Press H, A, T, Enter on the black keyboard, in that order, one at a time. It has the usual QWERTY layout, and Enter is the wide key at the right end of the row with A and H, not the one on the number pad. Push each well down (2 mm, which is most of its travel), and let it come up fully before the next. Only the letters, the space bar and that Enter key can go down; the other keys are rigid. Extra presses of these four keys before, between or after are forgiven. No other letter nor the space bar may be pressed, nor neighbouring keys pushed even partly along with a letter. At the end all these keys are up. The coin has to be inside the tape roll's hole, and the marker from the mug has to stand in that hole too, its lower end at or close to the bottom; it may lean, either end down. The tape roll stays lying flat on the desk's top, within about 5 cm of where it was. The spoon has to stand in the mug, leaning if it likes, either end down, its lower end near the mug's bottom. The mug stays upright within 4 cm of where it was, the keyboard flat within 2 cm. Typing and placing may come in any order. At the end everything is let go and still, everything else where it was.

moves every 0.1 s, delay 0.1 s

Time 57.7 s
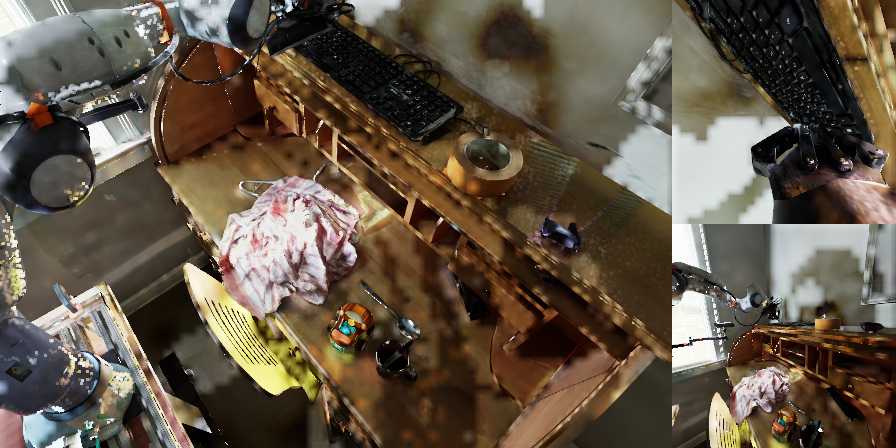C556 R496630472549571551415551512000e397594344

R508485494501496500500
R504488496501496500500
R502490498501496500500
R501492499502496500500
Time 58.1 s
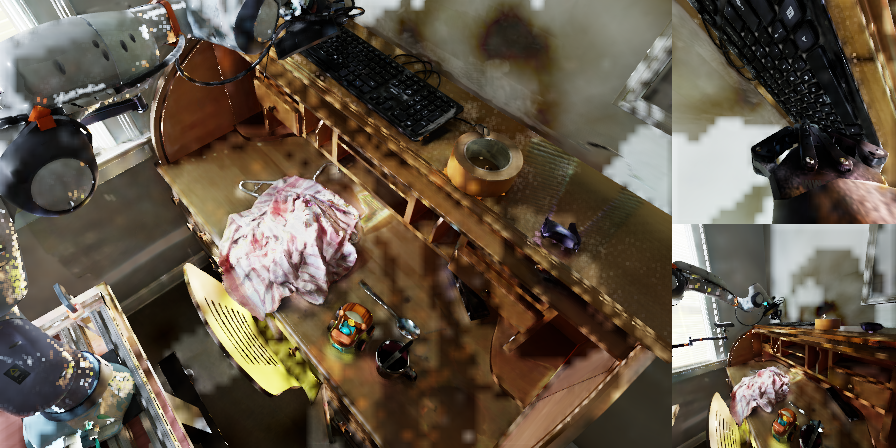C556 R500630470549571550415551512000e398594343

R502493498502496500500
R501494499502495500500
R500493500502495500500
R498491501502496500500
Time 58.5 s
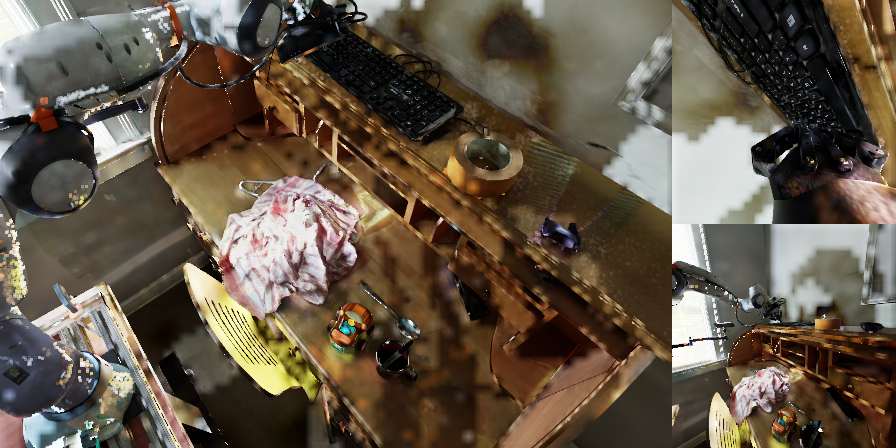C556 R501632469549572550414550511000e399594343

R498489502502496500500
R497489502502496500500
R497489502502496500500
R497489502502496500500
R498489501501497499500
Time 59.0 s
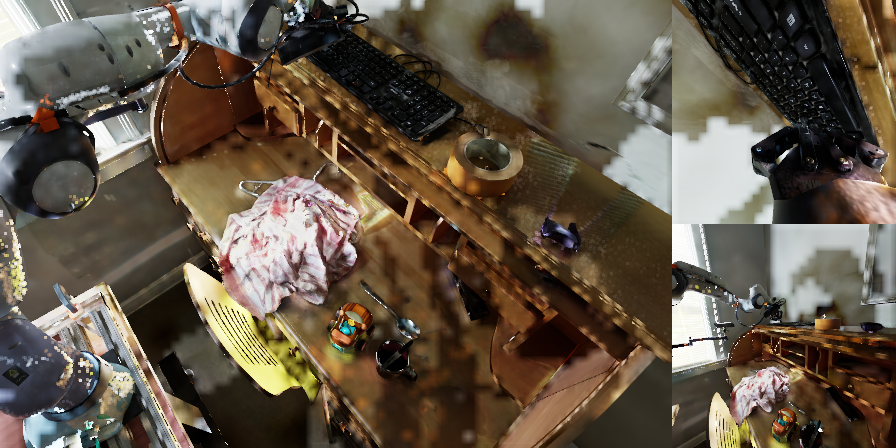C556 R501632469548571551414550511000e399594342

R499491500
R499494500
R500497500
hold
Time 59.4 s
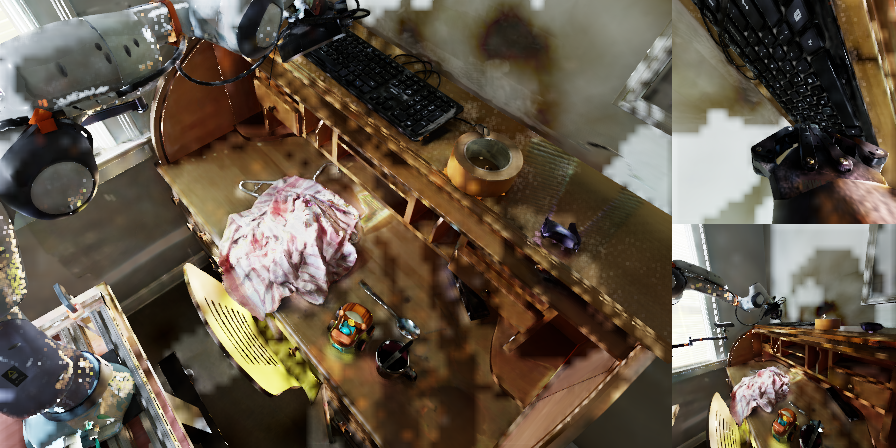C556 R501630469547571553414551509000e399594342

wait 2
R501504500
R501507500
R501507500
R502508500
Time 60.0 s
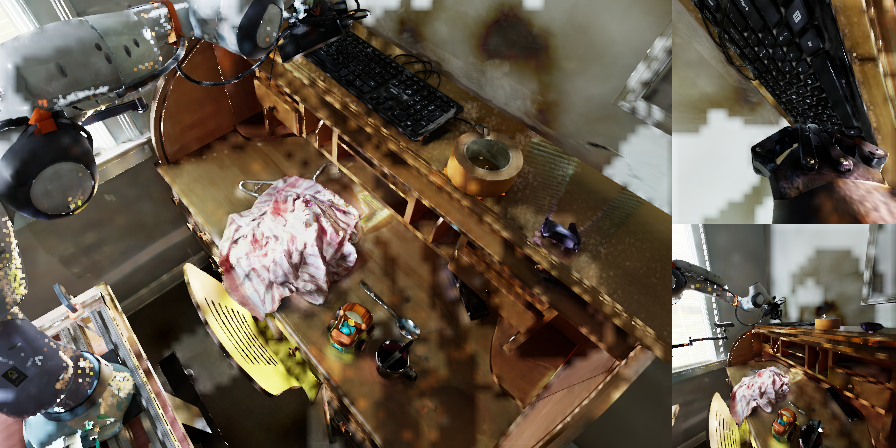C556 R501630469547571553414550509000e399594342

R502509500
R502507501
R502505501
R502503501
